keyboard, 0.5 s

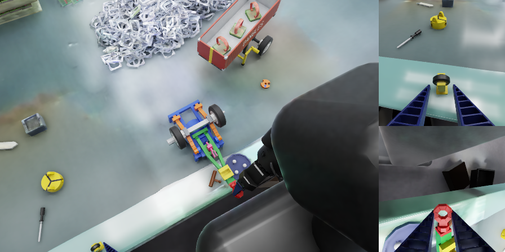R 145 864 119, -35 84 -41, -74 -52 -43, 31. L -256 891 -39, -54 49 68, 79 1 62, 42. Camera 918, 0 94 35, 100 0 0

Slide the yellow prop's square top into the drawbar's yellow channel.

R> x31 L> a3 f2 w4
